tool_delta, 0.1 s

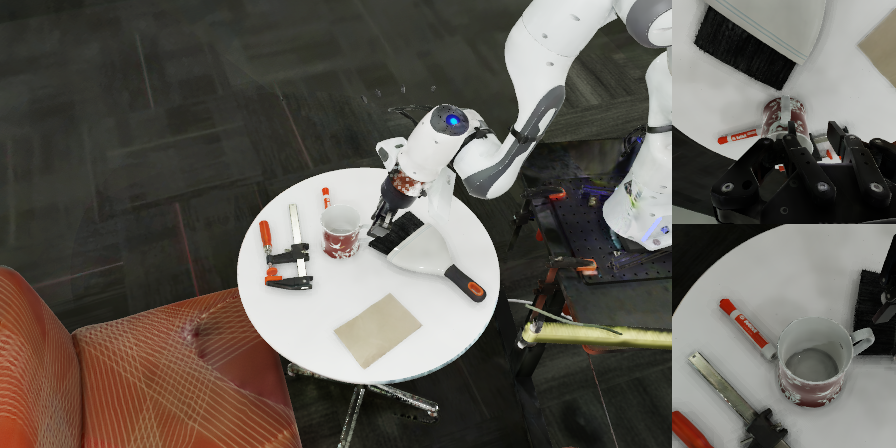R 77 1045 855, -34 94 8, -24 -1 -97, 42. Camera 1173, -1 77 64, 100 1 0

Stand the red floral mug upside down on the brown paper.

R505485494500502499501
